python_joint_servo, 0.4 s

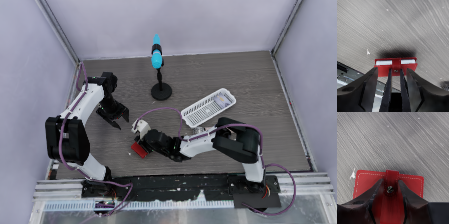R joints 72 111 56 28 17 6, 194 159 57, 53 73 -44, 82 -57 4, 20. L joints -8 92 71 -70 0 -57, 253 241 109, -1 -1 -100, 77 -64 -1, 44. Camera -196 -2 953, 51 4 -86, -1 -100 -5
right.servo_j([1.253, 1.938, 0.979, 0.490, 0.295, 0.100])
right.gripper.move(0.020)
left.servo_j([-0.135, 1.603, 1.247, -1.222, 0.001, -1.003])
left.gripper.move(0.044)

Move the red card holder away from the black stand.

right.servo_j([1.256, 2.031, 0.989, 0.599, 0.284, 0.112])
right.gripper.move(0.000)
